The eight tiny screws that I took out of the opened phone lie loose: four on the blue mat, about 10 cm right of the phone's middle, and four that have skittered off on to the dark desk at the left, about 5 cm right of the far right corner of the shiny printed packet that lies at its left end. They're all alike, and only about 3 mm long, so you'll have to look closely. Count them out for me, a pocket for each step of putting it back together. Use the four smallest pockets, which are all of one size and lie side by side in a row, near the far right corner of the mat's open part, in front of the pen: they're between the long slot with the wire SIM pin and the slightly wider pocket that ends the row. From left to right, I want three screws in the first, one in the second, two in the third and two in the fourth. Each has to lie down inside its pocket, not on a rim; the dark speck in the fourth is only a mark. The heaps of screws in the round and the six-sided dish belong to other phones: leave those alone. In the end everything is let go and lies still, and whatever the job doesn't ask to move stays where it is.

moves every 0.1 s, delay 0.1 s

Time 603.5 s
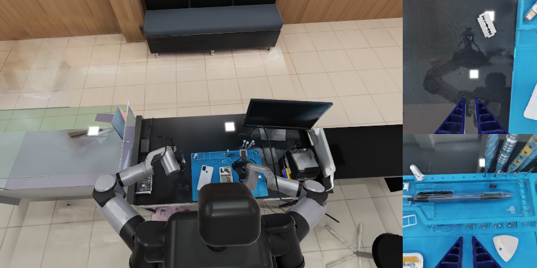C564 R554799347498583556600499505012e609716283 L458781330499598517600500506014e405701286

R445491469483496499500
R442496467482496500500
R446500468482497499500e451516520
R454505473484497498500e453516514
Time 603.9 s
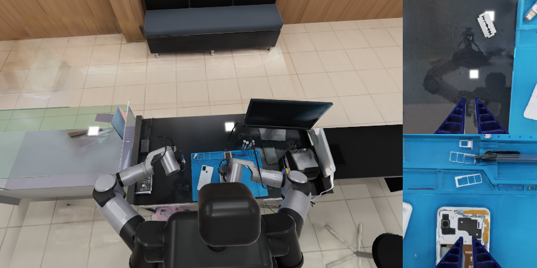C564 R532796332497595532599500510012e595719293 L458781330499598517600500506014e405701286

R460508477486498499500
R475513485491499499500
R485516491495500499500
R494516495
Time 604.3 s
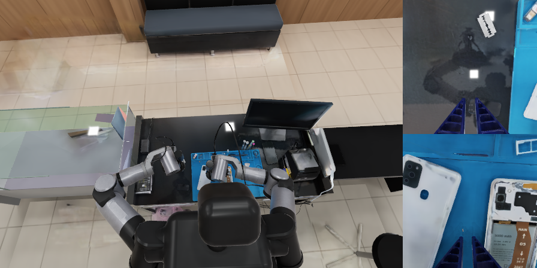C564 R518801324498599515599500513012e579724297 L458781330499598517600500506014e405701286

R497513499
R501508500
R500503499
hold
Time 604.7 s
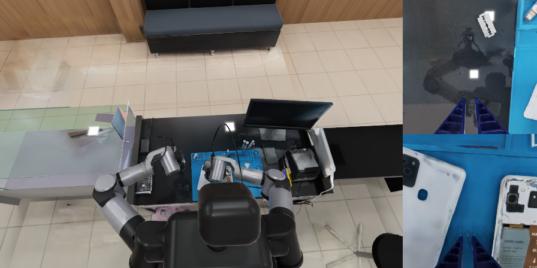C564 R517805323499599514599500513012e577725296 L458781330499598517600500506014e405701286

hold
R500502499
R500504498
R501505498
R500504499
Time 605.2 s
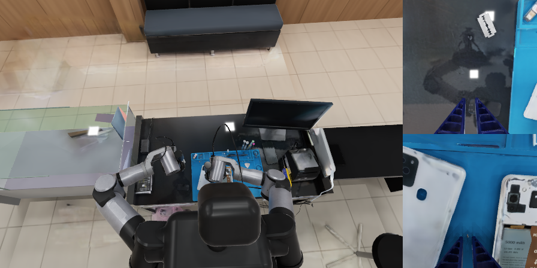C564 R517806323499599514599500513012e577726296 L458781330499598517600500506014e405701286

R500502500
hold
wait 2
R500501499500500501495
R500501499500500501495
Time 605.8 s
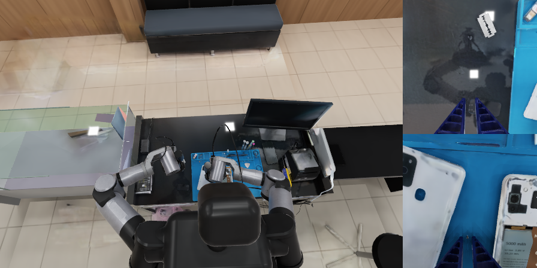C564 R517806323498599514599500513011e577726296 L458781330499598517600500506014e405701286

R501501499499500500495
R500501499499500500495
hold
hold
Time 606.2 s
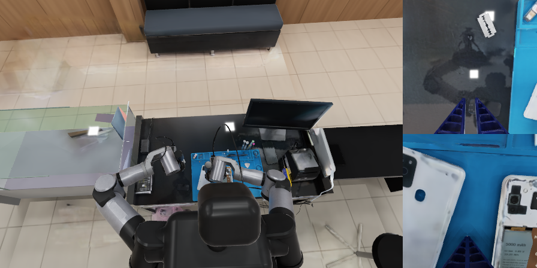C564 R517806323498599514599500513001e577726296 L458781330499598517600500506014e405701286

hold
hold
R500501499500500500506
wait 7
R500492499
R501482499
R515474510506501501500
R528473520511502501500
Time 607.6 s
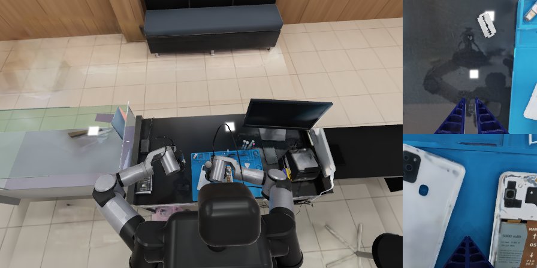C564 R518802323498599515599500513001e580724296 L458781330499598517600500506014e405701286

R544482526515502501500
R551489530519502502500
R556497530519503502500
R554501529519503502500
